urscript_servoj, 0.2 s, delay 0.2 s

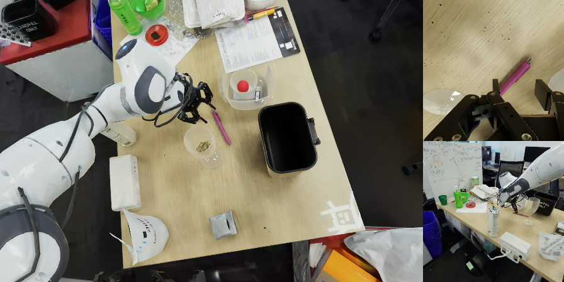R joints 21 72 -37 -67 15 123 119, 719 -127 50, -12 -41 -91, 83 -54 13, 49. Camera 386 -284 825, 29 17 -94, 3 -99 -17
servoj([0.3686, 1.2636, -0.6505, -1.1708, 0.2575, 2.1550, 2.0768])
rq_move(113)

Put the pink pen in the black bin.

servoj([0.3569, 1.3035, -0.6579, -1.0984, 0.2341, 2.1282, 2.0970])
rq_move(114)
